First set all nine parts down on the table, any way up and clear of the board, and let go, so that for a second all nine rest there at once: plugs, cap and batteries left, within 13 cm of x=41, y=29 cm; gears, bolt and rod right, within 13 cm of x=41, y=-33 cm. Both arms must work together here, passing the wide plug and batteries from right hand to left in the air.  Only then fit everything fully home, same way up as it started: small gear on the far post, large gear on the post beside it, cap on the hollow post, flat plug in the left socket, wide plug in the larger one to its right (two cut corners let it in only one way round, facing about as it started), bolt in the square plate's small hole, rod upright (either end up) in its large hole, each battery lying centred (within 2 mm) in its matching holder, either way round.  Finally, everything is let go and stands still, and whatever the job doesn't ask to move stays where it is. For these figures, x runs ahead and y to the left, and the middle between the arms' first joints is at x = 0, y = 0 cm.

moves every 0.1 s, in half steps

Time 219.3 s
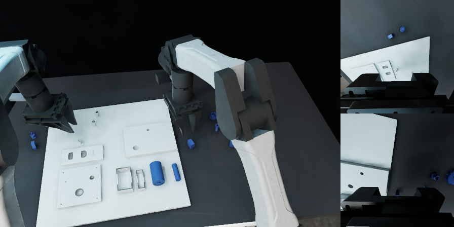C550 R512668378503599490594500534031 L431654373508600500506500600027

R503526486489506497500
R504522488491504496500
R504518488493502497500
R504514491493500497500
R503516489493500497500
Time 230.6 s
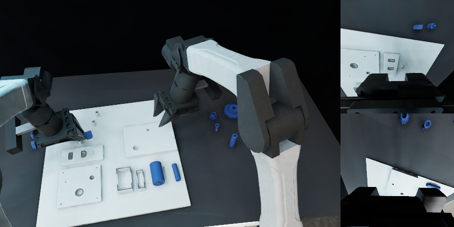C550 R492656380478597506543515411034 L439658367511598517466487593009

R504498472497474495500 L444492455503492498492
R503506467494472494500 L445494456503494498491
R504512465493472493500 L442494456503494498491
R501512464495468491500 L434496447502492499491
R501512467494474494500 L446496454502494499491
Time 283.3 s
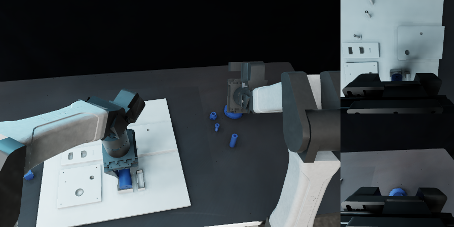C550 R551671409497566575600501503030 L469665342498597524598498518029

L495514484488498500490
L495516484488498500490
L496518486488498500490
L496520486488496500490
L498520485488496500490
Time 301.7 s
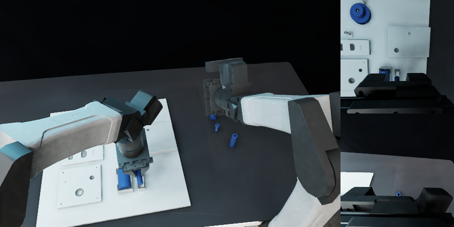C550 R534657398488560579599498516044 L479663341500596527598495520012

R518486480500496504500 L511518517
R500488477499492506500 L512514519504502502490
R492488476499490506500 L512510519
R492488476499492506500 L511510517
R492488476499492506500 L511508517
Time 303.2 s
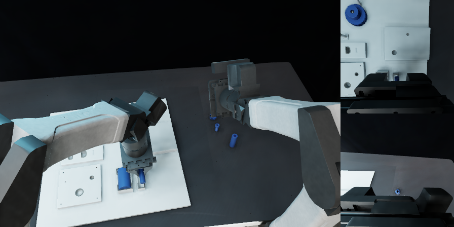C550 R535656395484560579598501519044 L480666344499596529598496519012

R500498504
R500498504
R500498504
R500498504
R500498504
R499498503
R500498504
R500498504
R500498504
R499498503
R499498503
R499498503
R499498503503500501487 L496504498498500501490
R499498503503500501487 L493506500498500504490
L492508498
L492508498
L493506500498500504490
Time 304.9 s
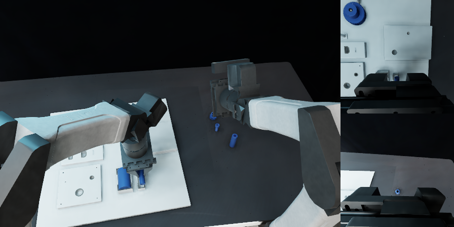C550 R535656395484559579598501519031 L480667343498596527598497519012

L493508497
L493508497
L493508497498498504490
L493506497
L493506497
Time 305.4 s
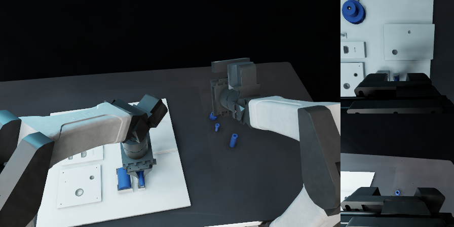C550 R535655396484558580598501519031 L480668343497596526598498518012

R499518503 L497504492496500500490
R500532507 L501502486493500500490
R495550515 L502504480490500499490
R493560516 L501504476490500499490
R493556516 L501502476489500497490
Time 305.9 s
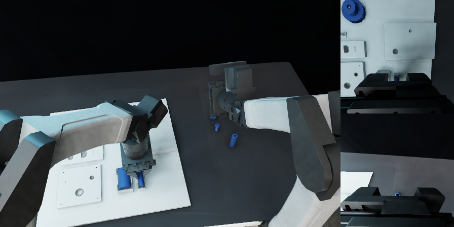C550 R534660399484558580598501519031 L479668343496597526598499518012

R494546513 L502504480490500499490
R493534511 L502506480490498499490
R494528509 L501506483489498497490
R494524506 L502506485491498496490
R495524503 L503506486491498496490
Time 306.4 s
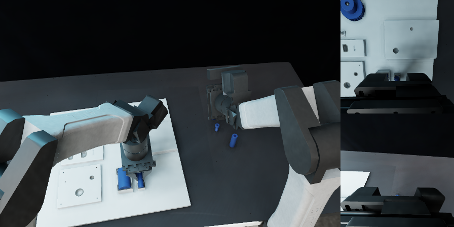C550 R534666402484558580598501519031 L479669342495597524598500518012

R494526501 L503506486491498496490
R496528500 L503508486491498496490
R496528500 L502508487491498496490
R496522498 L502506487491498496490
R495516496 L503506486491500496490
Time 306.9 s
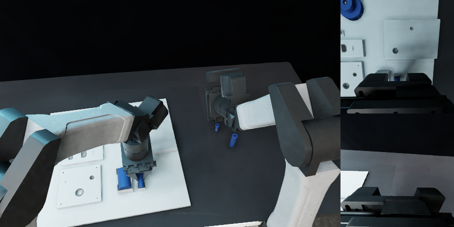C550 R533669403484558580598501519031 L479670342495597523598500518012

R497512495 L502504485491500496490
R497512495 L502504485492500495490
R497512492 L502502485492500495490
R497514492 L502504485492500495490
R497512492 L503502486493500497490
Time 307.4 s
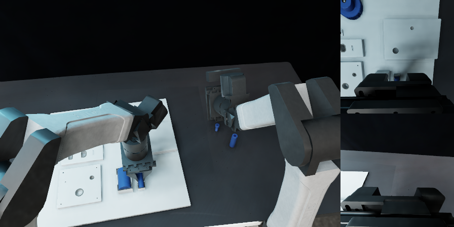C550 R533669403484557580598501519031 L479670342496597522598500519012

R497512492 L503502486493500497490
R499508494 L502502487
R500506496 L500502488
L500502488
L500502488
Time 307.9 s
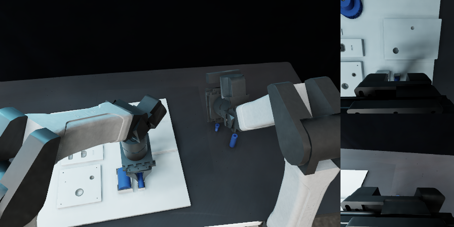C550 R533670403484558580598501519031 L479670342497598522598499519012

L500502488
L500502488
L501502490
L502502492
L502502492
L502502492
L502502492
L502502492
R500500500502500499470 L502502492497500499515
R500500500502500499470 L502502492497500499515
R500500500502500499484 L500502493497500499514
R500500500502500499489 L494502509505498504500
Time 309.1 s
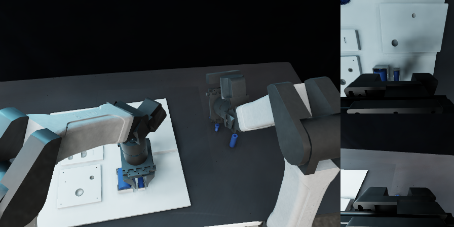C550 R533670402484558580598501519013 L480670337500599514598498518026

R500498500502500499489 L492498526513498506500
R500500500500500500489 L492498529513496506500
L493498528513498506500
L495498526512498504500
L499498524511498503500
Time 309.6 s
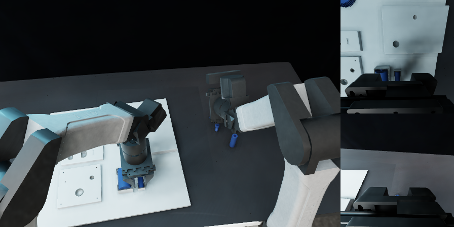C550 R533670402484558580598501519013 L479671338498599516598499518025

L500498519508498502500
L501498513
L503498508
L503498505
L505498504
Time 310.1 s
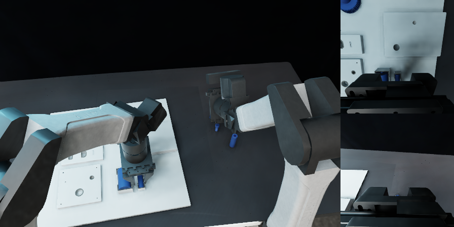C550 R533670402484558580598501519013 L479671340497598519598500519025

L504498502
L504498502
L504498502
L504498502
hold
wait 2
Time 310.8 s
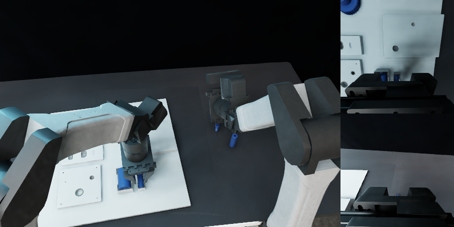C550 R533670402484558580598501519013 L480670341497598520598499519025

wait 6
R500482500
R500466500
R493434500 L500484500502500499500
R483402499 L500468504
R463380501506498501490 L489442505
R445372506509496504490 L478420502
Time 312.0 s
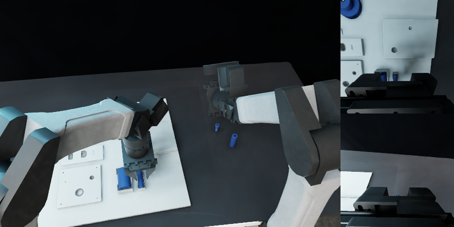C550 R531664402484560578598500520013 L480668342497598520598499519025

R426406501509492504490 L457420496503506501500
R417444495504490502490 L440422490503512501500
R391474492504482502490 L423440489505524504500
R369482497507478503490 L414462490506534506500
R348488505509474504490 L391482487510550508500
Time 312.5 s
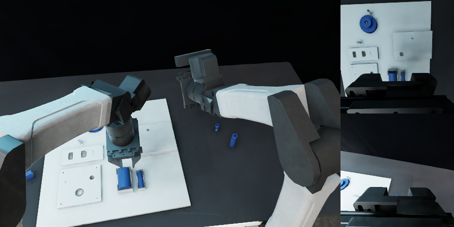C550 R507654401472557577594500535013 L470657344498597524599499512025

R335492508510470505490 L372496483509562511500
R332486514512470509490 L360498490514572508500
R329476521516470511490 L364494504519578505500
R324468524518470515490 L367494509523584502500
R321468521518468515490 L370496510524588504500
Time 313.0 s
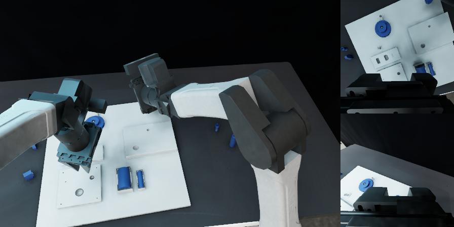C550 R477658400456556570585500553013 L444658342502596526598503482025

R325470517516466514490 L371498509524590504500
R331474512516466514490 L373500508524590504500
R362476508512470512490 L376500508524592501500
R389482503510474508490 L379500506524594501500
R426498501505482504490 L394500504523588500500
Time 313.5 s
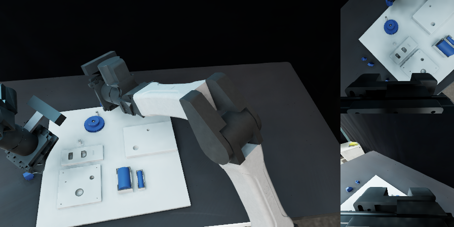C550 R444656402440547564573501568013 L413658343517593533581507441025

R449514501500488500490 L411502504518584498500
R473524498498492497490 L440500506512570497500
R483528496495492496490 L463498504512556497500
R489522493495492496490 L490496499508540497500
R490514495498494497490 L504498495505528497500
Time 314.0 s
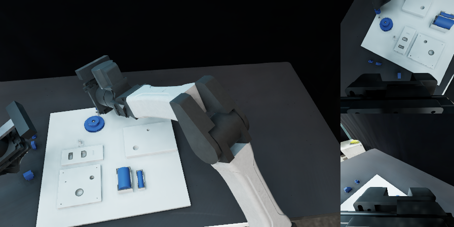C550 R441661403440550562572501569013 L400659344528590533559511420025

R488504496499494498490 L509498495502518496500
R489498497500494500490 L507498496501510497500
R487494498501494502490 L504498495501506497500
R487494498501494502490 L504496495
R487494498501494502490 L504498495
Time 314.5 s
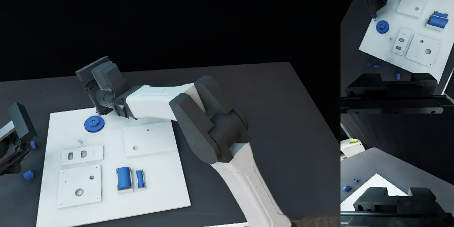C550 R441662403440550562572501569013 L401659344531590531555510417025

R487494498501494502490 L501498497
R489496497
R493498497
R495500496
hold
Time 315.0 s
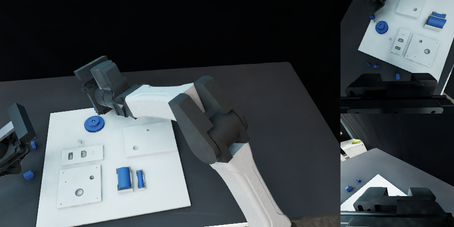C550 R440661402438550561570501571013 L401659343531590531554510417025

hold
hold
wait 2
R500502500 L500498500500500500505
R502504499 L500498500500500500505
R501508497499500498490
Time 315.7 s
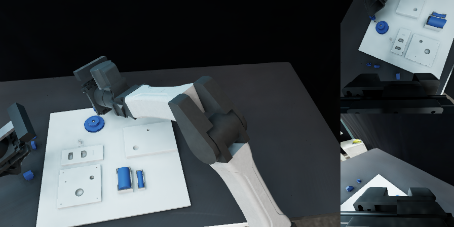C550 R439661402438550560570501571013 L401658343531590531554510417030

R500510496
R500512496
R501512497
R502510499
R502510499499500498490
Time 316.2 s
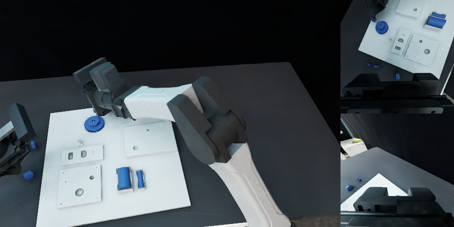C550 R439662402438550560570501572013 L401658343531590531554510417030

R502510499
R503510501
R503508501
R503508501499500498490
R503510501 L499512503497498499500
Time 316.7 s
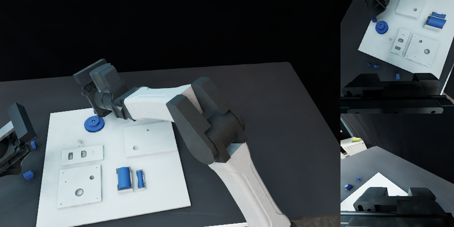C550 R439664401438551560570501572013 L401658343532590531554510417030

R501512502 L500524504494496499500
R501512502 L503538508491494496500
R499510503 L505548511490492495500
R501510502 L501546513491492496500
R501510502 L502538515494494499500
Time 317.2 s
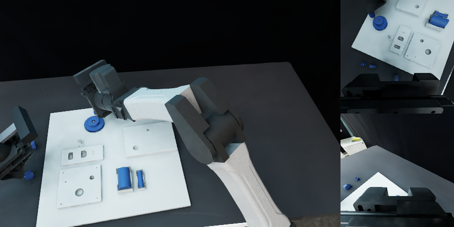C550 R439665402438551559570501572013 L402663343534590527557503418030

R501512502 L502534515496498500500
R501512502 L504532514
R501512502 L503530512496498500500
R501514502 L503530512
R501514502 L504532510496498500500
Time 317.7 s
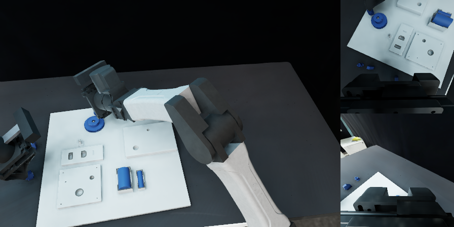C550 R439666402438552559569501572013 L402667344535590525558501418030

R501512502 L504532510
R501510502 L504530510
R501508502 L504526507
R502508503 L505522504
R501506502 L506522501
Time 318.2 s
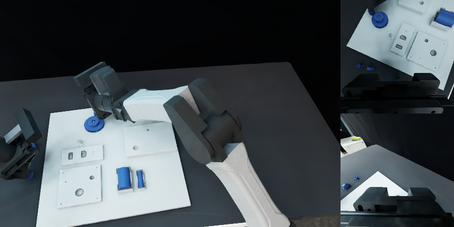C550 R439667402438552559569501572013 L402668345535590526558501418030

R501504502 L506522501
L506522501
L505520497
L503516493
L500510493
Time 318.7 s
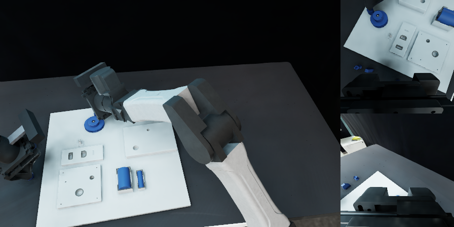C550 R439667402438552559569501572013 L403670346535590525558500418030

L498504497
hold
hold
hold
hold
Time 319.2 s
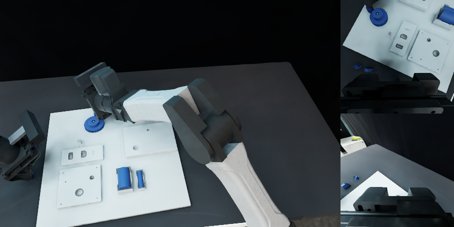C550 R439667402438552559569501572013 L403671345534591525558500419030

L501500497497502499470
L501500497499500498470
L502500499499500498483
L502498499499502498491
L502498499499502498491
L502498499499500498491
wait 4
R502504499499500498490
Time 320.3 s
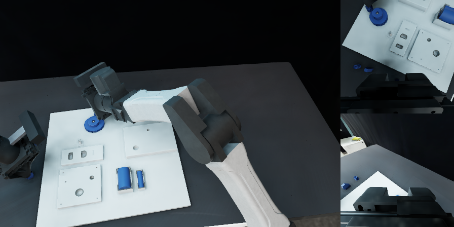C550 R439667402438552559569501572013 L403671345534591524558500419010

R502506499495500496490
R502508499494500494490
R503512498492500491490
R506510501489500490490
R511510503488502488490
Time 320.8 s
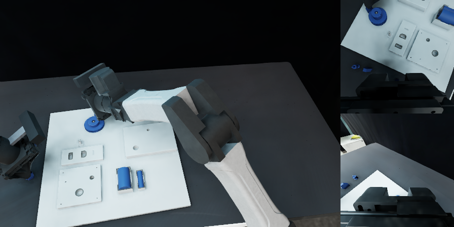C550 R438669402439553558569501572013 L403671345535591523558499419010

R511512503491502489490
R510516501493502493490
R507516500494500494490
R509516499494500494490
R509516499494500494490
R507516500494502494490
R507514500494502494490
R509514499494502494490
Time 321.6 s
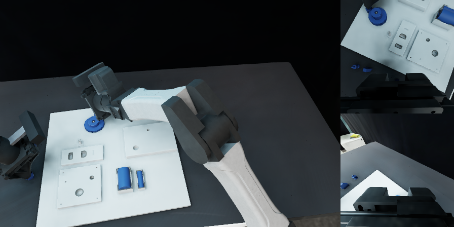C550 R438669402439555558569501572013 L403671345535591523558499419010

R509516499494502494490
R507514496494500494490
R507514496494500494490
R507514496495500496490
R507514496
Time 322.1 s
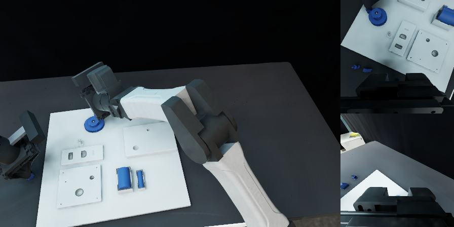C550 R438669402440556557569501572013 L403671345535591523558499419010

R507514496
R507512496
R507514496
R507514496
R507512496
R507512496
R507512496
R507512496
R507512496
R507512496
R507512496
R507512496
R507512496
R503500498498500497516 L500484500
R502488499498500497516 L501468497
R502488499498500497516 L510442501
R494478501 L523420500
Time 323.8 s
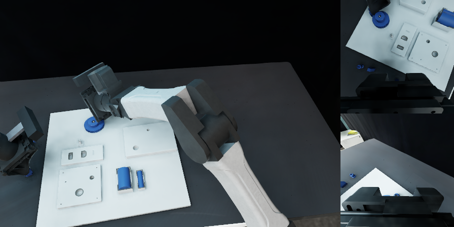C550 R440670402442558556570501572029 L402667347534591524558500419010

R491478501 L537416503496492498491
R491478501 L549420503496484498491
R490468504502498503500 L555448501492468495491
R489458505506498506500 L556472499489456493491
R490432504506498506500 L561486507488436491491
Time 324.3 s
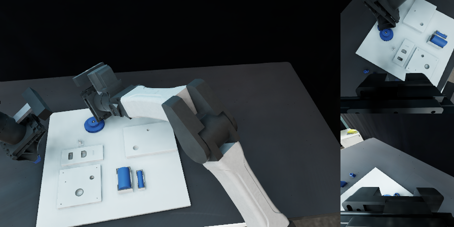C550 R440670402442559556570501572029 L412658351534590526567495426010

R490402504507498507500 L565490521490420492491
R504376502507500507500 L569492532493406493491
R513350502508500509500 L571496536493398493491
R530342503512502512500 L569498535494394490491
R537332510517506516500 L566500534495392489491
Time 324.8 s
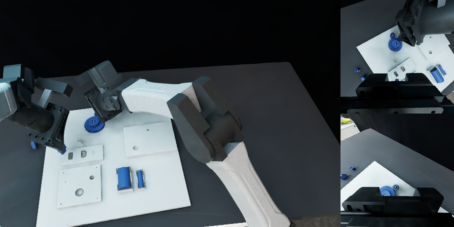C550 R447669398449569551571500571029 L427657359525590535594487468010

R554340516520512521500 L554502530496400490491
R565356518523516521500 L546504525496410490491
R589374515522522520500 L531512516497430495491
R605384515520528518500 L521520511496446498491
R618384519523532519500 L510532501491464501491
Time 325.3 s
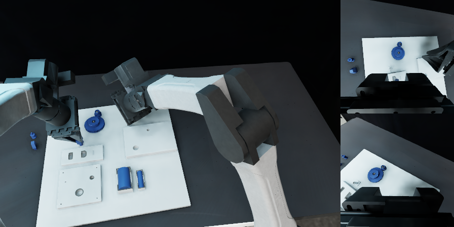C550 R467667392458576549577500564029 L437657364515590542598481507010

R620380527526536519500 L506544494488476503491
R621382529528536518500 L500548488486486504491
R619388530528536518500 L499542487487490506491
R622398526527534516500 L496534486489494505491
R623406525524532516500 L496532486491494505491
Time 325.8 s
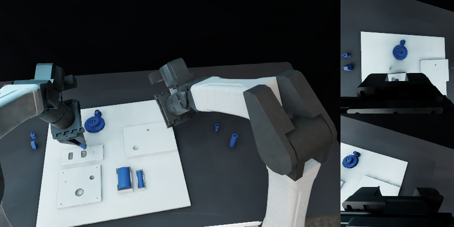C550 R503666386475581552590500543029 L438661364512592538597480517010

R627412523525532513500 L496528486491496505491
R625416524523532511500 L495524489494496506491
R612418525525526510500 L495520489494496506491
R598420529525522510500 L495520489494496506491
R566422534529512508500 L495520489494498506491
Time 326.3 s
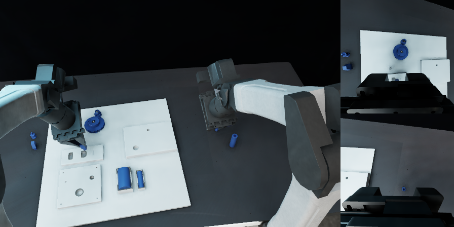C550 R531666382489585551598499522029 L438662364512592537597481517010

R539424537531506509500 L495518489494498506491
R507422542534498510500 L497516488496498505491
R492422547537496510500 L498514489
R486418553537496510500 L499510491
R484418554540496511500
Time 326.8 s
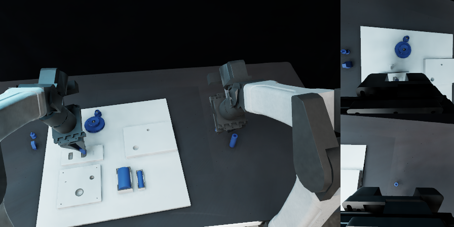C550 R538667380492587548598499518029 L438665363509593535597484519010

R484418557540496511500
R485416559540496511500
R486422558539496509500
R487436555535498507500
R488452550528498507500
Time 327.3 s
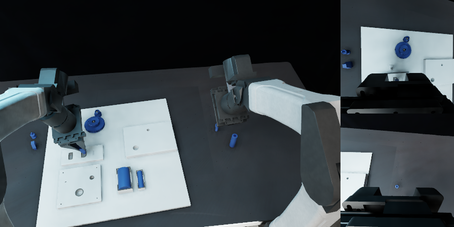C550 R537660383489582556598500519029 L437665363509593535597484519010

R489468540521500504500
R493478530514500503500
R496482524510500501500
R496486517507500500500
R498492508
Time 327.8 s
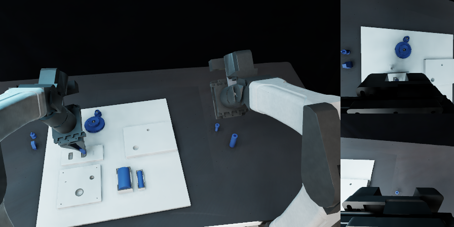C550 R536656387487577562598500520029 L437665363509593535597484519010

hold
R500504496
R500504496
R501504494
R502504496
R502504496
R502504496
R500504496
R500504496
R500504496
R502504496
R501514502 L499502498
R499526506496500500500 L498504497499500498491
R498544508493500500500 L499506498
R496558512490500499500 L498504501499500498491
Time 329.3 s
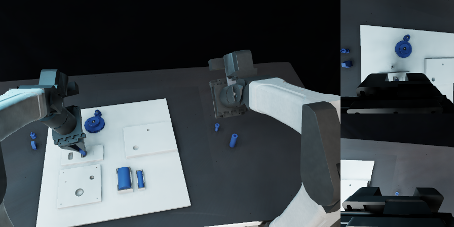C550 R536656388487577562598500520029 L437665362509593534597484519010

R496566512489500497500 L498506501
R497558511490500499500 L497506502497500499491
R496546512494500499500 L498508501
R496538512 L498510501
R496534512497500499500 L498510501
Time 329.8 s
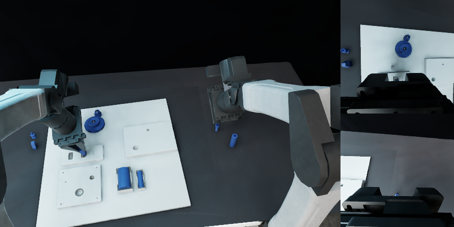C550 R535664389488581558598500520029 L437665362509594534597484519010

R499536510 L497512499
R500538507494500499500 L497514499494500499491
R497540507494500499500 L497516499
R497538507 L497516499
R499530506 L497512499
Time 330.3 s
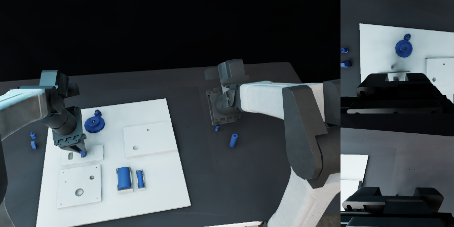C550 R535668389488582557598500520029 L437666362509594534597484519010

R499524506 L498510501
R499520506 L498510501
R499522503 L498510501
R499522503 L498508501
R499522503 L497504502
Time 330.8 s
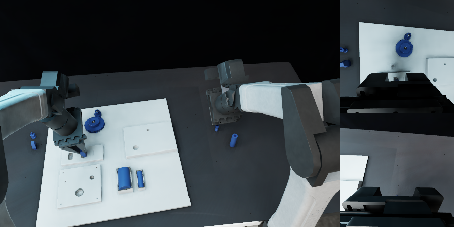C550 R535669390488581557598500520029 L437667362509594533597484519010

R500520500 L499504503
R500512500 L499504503
R500504500 L501504502
L501504502
L501504502
